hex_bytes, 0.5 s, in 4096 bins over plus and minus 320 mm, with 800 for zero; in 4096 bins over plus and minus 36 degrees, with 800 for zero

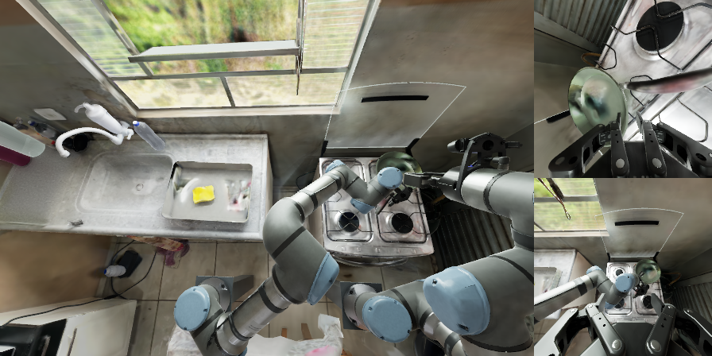R 369 550 211, 1 87 49, 100 1 -4, 87. L 471 979 346, 35 90 25, -72 43 -54, 34. Camera 1083, -8 93 37, 100 8 0

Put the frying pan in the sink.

8008008008008008000168087F8879800800800B22
